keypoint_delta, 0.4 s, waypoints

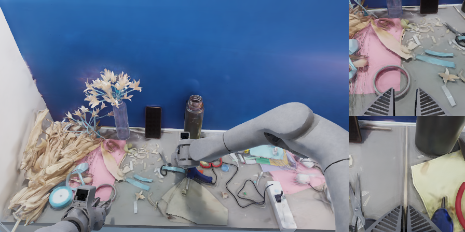R 62 858 662, -1 84 55, 100 0 3, 5. L -222 783 417, 7 71 70, 99 1 -11, 32. Camera 876, 2 66 75, 100 -3 0

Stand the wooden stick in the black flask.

R500503496505499500496499500 L500500500505500500496500501
